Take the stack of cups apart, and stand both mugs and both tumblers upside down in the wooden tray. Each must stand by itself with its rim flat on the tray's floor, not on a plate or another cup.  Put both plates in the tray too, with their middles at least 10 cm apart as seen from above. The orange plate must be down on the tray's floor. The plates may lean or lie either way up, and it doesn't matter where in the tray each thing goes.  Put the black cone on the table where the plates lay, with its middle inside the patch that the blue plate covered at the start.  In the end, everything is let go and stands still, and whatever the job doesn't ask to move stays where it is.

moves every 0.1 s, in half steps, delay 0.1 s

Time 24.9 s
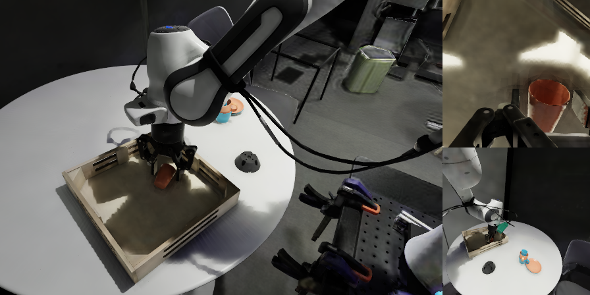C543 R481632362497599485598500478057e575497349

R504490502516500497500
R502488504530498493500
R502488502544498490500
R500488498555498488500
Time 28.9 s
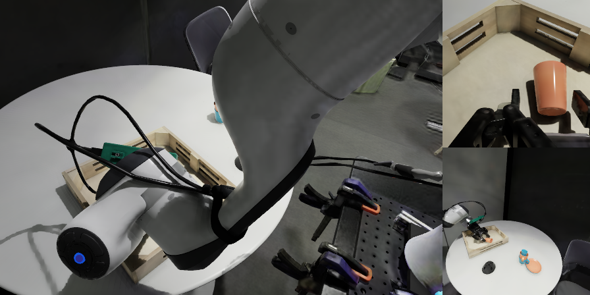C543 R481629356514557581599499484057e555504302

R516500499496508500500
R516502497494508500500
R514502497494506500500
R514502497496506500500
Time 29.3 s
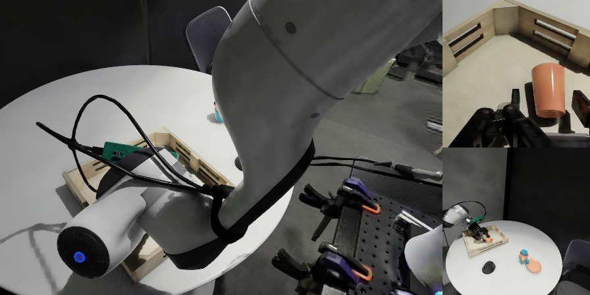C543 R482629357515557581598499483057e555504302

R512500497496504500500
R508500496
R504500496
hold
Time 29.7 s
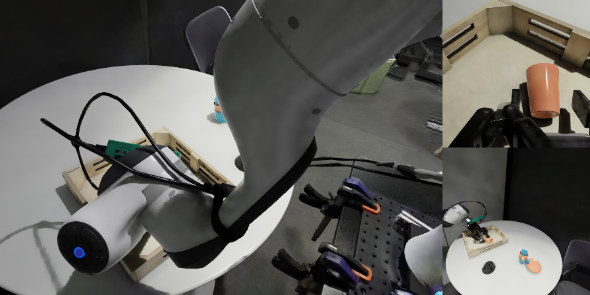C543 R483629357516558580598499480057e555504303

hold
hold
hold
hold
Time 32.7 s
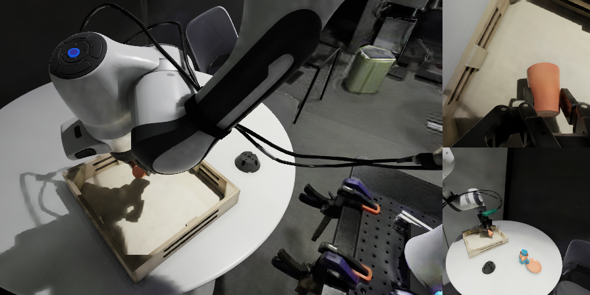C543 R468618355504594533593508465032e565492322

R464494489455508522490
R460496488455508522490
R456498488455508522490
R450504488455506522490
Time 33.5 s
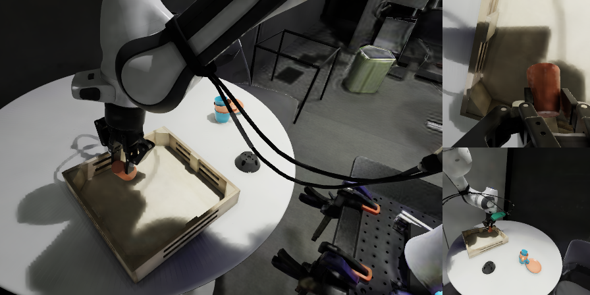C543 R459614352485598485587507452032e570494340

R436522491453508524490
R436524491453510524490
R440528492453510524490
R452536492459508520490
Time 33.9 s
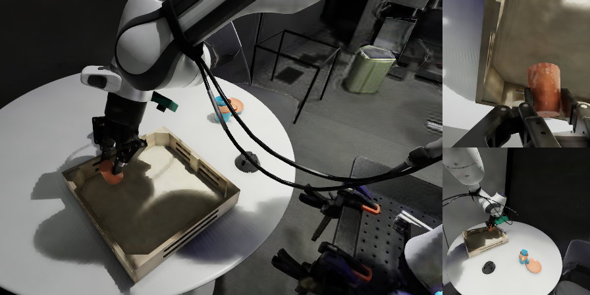C543 R452615351473589464584504446032e572502351

R464542495465506519490
R472542493471504515490
R478540491478504511490
R480530491484502509490
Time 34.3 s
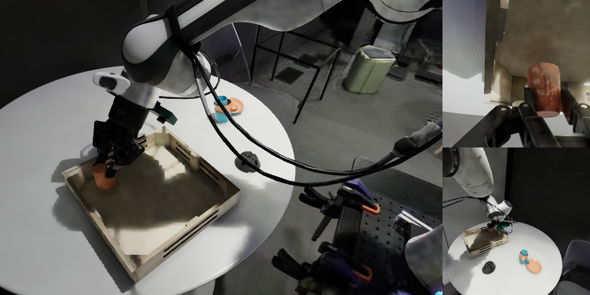C543 R448619351464579450581501442032e573512359

R484528491490500506490
R488528492496500504490
R490530492
R492530492
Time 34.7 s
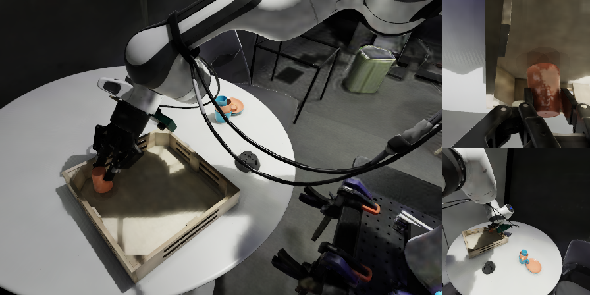C543 R447622351461575447581500441032e573516361

R492526494
R492522496
R492518496
R492518496
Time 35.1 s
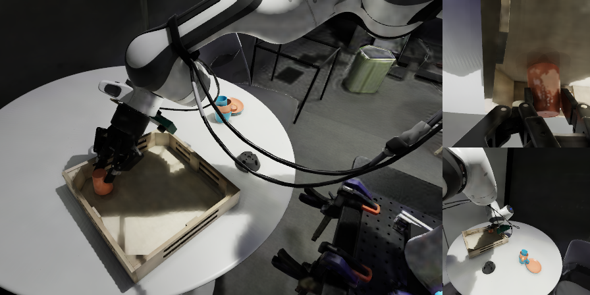C543 R447623351461575446581499441032e573517362

R494516494
R494512496
R496508498
R498504502
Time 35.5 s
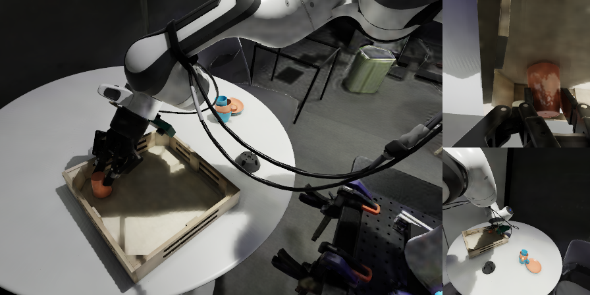C543 R446625350461575446581500441032e572519362

R502502504
R504500504
R504500502
R504500502
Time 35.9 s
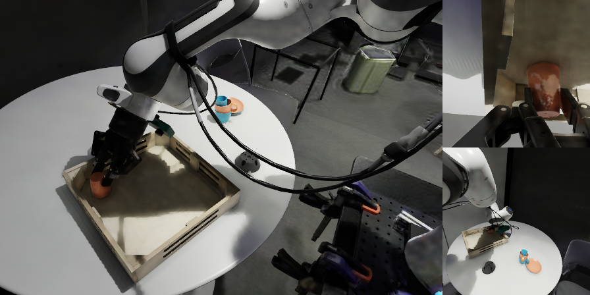C543 R446625350461575446581500441032e572519361

R504500500
R504500500
R504500500
R504500500
R504500500
R504500500500498498516
R506500500500498498516
R506500500500498498516
R504498498498498500510
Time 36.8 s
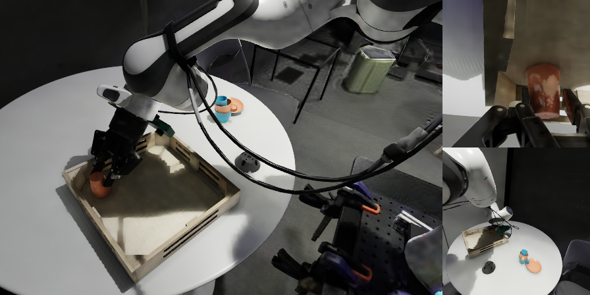C543 R446626351461575447581500441042e571519361

R502494496
R500492496
R500492496
R500492496
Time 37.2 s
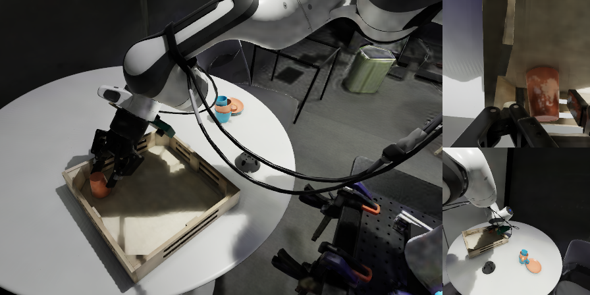C543 R446626351461575447581500441048e571519361

R500494498
R500496498
hold
hold
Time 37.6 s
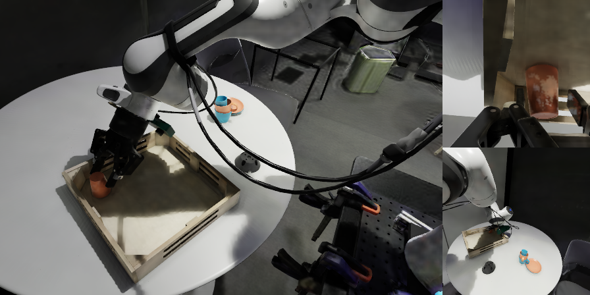C543 R446625350462575446581500442048e572519361

R508454510
R515412519
R532394537510500492521
R552394548523498485521
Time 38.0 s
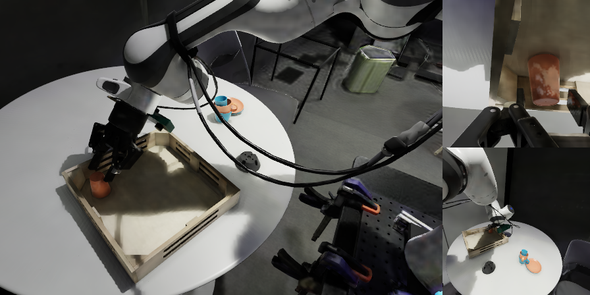C543 R446619352461574445582501442049e573516361

R568428553535496473518
R580464555543494466510
R584492560550494462500
R580506561552494462500
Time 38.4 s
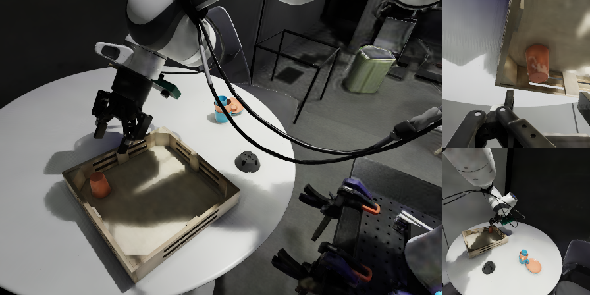C543 R452606360469583454584501445069e576504357

R575508563552494464500
R573504565552496464500
R571502567551496466500
R571498569553496466500
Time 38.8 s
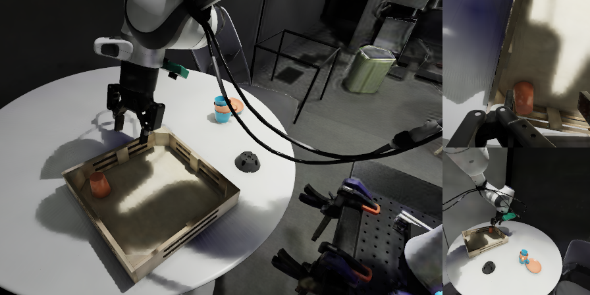C543 R462606369486595473586499450069e575497350

R571498569553494466500
R571496569551494468500
R569496567551494468500
R569496569551494470500
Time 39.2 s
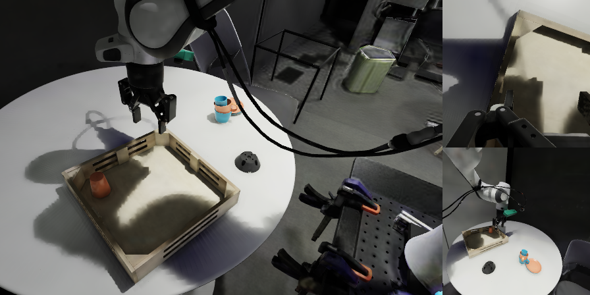C543 R471606378503600496588496453069e574493344

R569496569551494470500
R567496569551494470500
R567496569551492470500
R565496567551492472500
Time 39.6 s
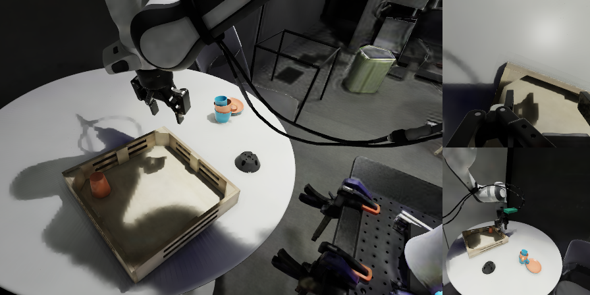C543 R481605389519596519589492456069e572492339

R565494567551492472500
R565494567551492472500
R565494567551490472500
R563494567551490474500
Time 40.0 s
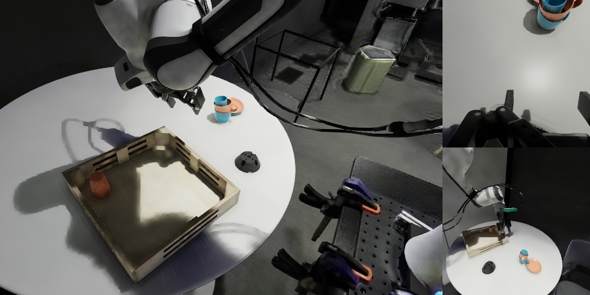C543 R492604400532585541589487457069e570491335

R561496567551488474500
R559498567549488474500
R555506566547488474500
R546512560545488476500
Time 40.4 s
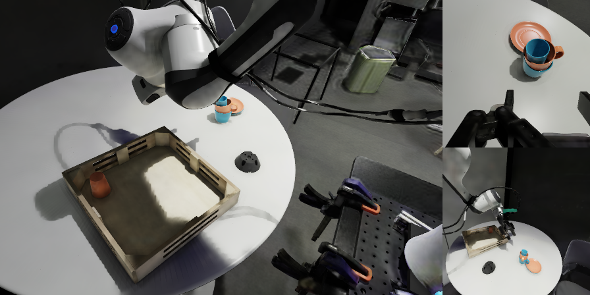C543 R503602410542568560589483457069e568492332

R530518547537488482500
R516524539531490487500
R507528532524490491500
R503528528522490493500
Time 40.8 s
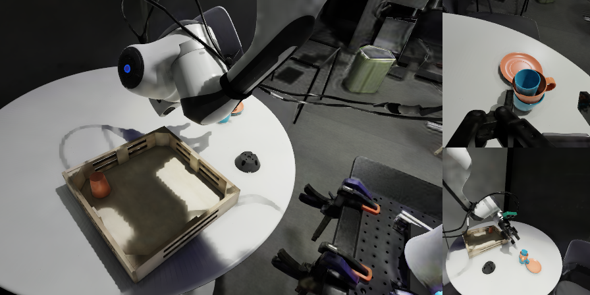C543 R510604418547552571588479457069e566495331

R499528524520490495500
R495526520518492495500
R491524516516492497500
R489522514514492497500
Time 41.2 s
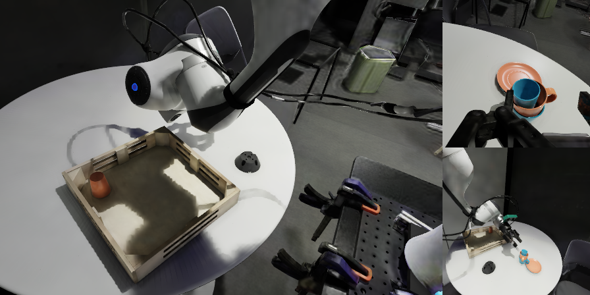C543 R513606422548546575588478457069e564497332

R485522515514492499500
R485522515514492499500
R483520513514492501500
R480518509512492500500
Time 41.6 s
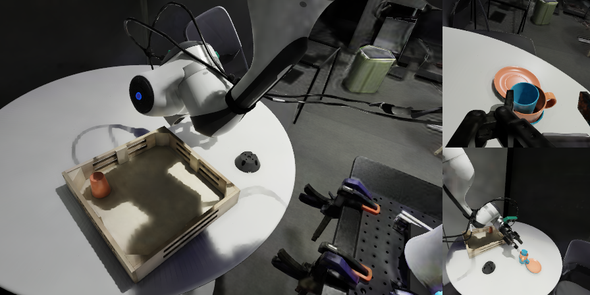C543 R515607423549542576587477457069e563499332

R476516505510492502500
R474514503508492502500
R474514503508492502500
R476514503508492502500
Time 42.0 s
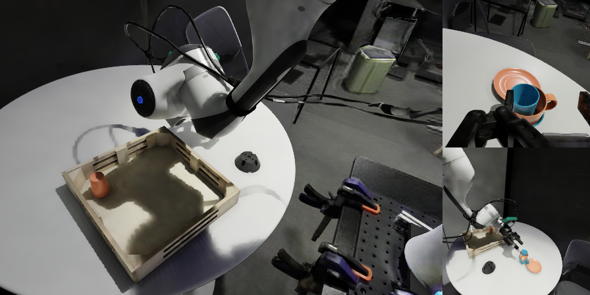C543 R515607424549540577587478457069e562500332

R480514503506494502500
R486512501
R492508504
R496502504
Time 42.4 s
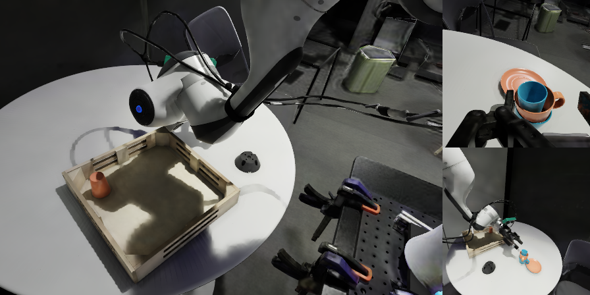C543 R513609424547538580588479458069e561502331

hold
hold
hold
hold
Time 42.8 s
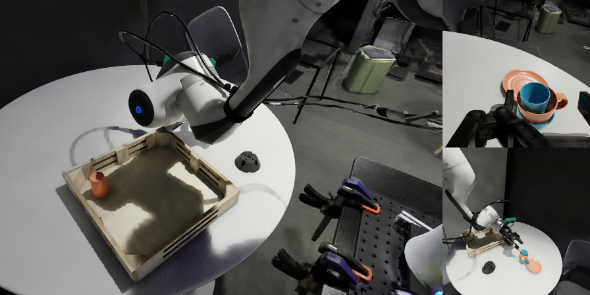C543 R512609425546538580589480458069e560502331

hold
R506510510
R511516520
R517522529
R519526531
R517526529
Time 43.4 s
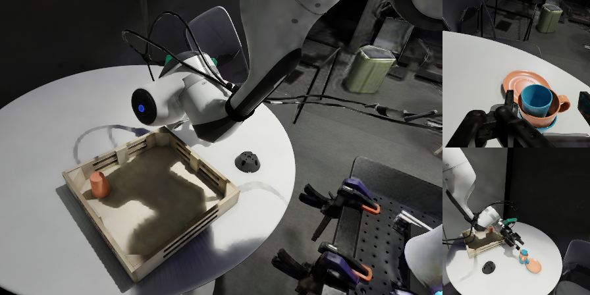C543 R513610427546538580589480458069e560503332

R509520520
R505516516
R503514516498500500500
R503516518
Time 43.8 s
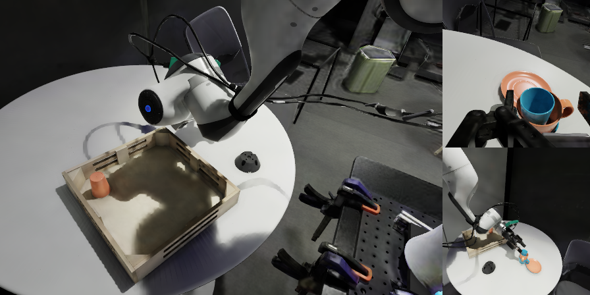C543 R515612430546538580589479459069e560504334

R505516520
R505518520
R501514516
R500512512
